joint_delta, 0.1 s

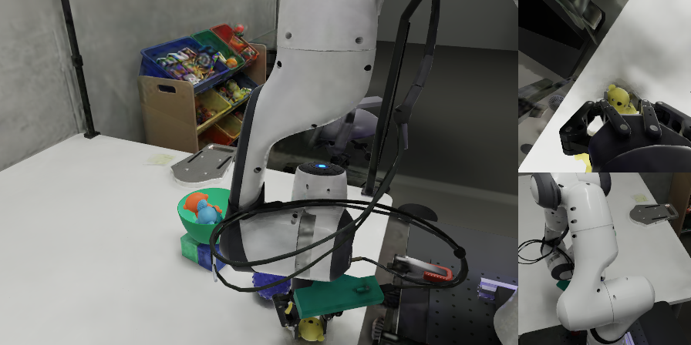R joints 2 41 10 -140 91 185 -25, 346 0 20, -2 3 -100, 82 57 0, 52. Camera 242 506 644, 33 -81 -49, -93 -38 0

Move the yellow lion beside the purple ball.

R569425437428353455672460
